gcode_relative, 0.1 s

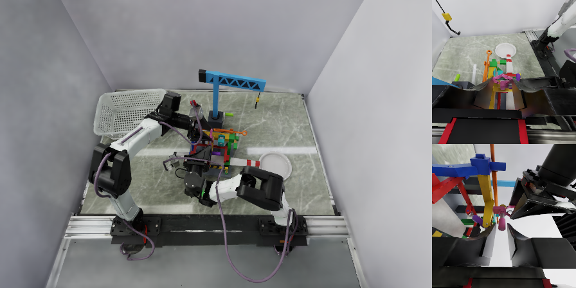R 273 11 184, 99 -11 0, 0 3 100, 28. L 328 3 221, -13 -97 -21, -99 13 1, 45. Camera -150 -2 952, 50 -2 -86, 0 -100 2

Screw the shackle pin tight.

T1 G91 G1 X0.0 Y0.0 Z0.0 A-0.1 B-0.1 C-0.1 S21.9
T2 G91 G1 X0.0 Y0.0 Z0.0 A0.0 B0.0 C0.0 S0.0
